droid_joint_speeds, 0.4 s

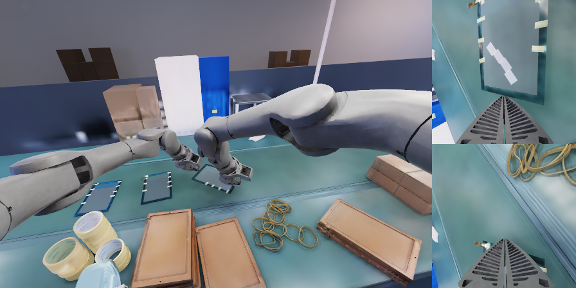R joints 21 10 -123 -51 -82 67 19, 501 -51 65, 46 -29 -84, -75 38 -54, 0. L joints 6 37 76 -64 20 0 -45, 612 156 66, 51 -23 -83, -73 40 -55, 0. Base. Camera -115 26 632, 87 3 -50, 1 -100 -4

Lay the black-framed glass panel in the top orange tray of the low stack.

[0.06, 0.00, -0.04, -0.04, 0.08, -0.04, 0.02, 1.00, -0.01, 0.01, -0.01, -0.03, -0.04, -0.01, -0.02, 1.00, 0.000, 0.000, 0.000]
